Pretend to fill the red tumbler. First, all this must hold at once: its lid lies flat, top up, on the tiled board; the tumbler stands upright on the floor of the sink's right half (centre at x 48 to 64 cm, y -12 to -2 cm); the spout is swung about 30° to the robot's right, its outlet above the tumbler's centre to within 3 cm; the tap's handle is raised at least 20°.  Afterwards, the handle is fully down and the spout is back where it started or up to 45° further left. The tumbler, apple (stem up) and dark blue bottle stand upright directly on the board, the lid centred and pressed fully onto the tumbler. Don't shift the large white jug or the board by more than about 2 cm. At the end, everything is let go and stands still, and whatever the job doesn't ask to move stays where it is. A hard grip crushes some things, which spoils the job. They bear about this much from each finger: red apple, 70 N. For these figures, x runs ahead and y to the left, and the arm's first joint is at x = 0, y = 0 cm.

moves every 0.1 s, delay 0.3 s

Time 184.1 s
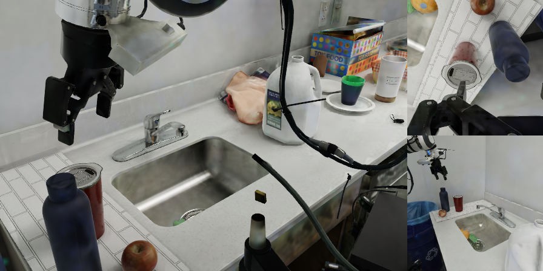C529 R457567373477597509466500406088e591491383

hold
hold
hold
hold
hold
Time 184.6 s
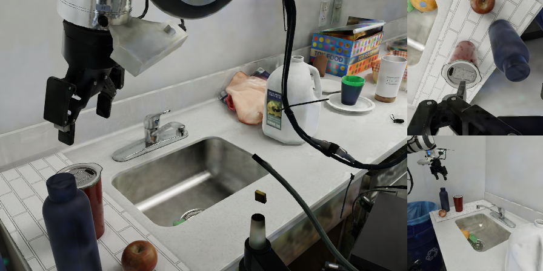C529 R457567373476597509466500406088e591491383

hold
hold
hold
hold
hold
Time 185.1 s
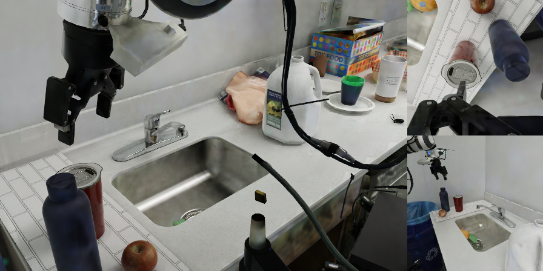C529 R457567373476597509466500406088e591491383

hold
hold
hold
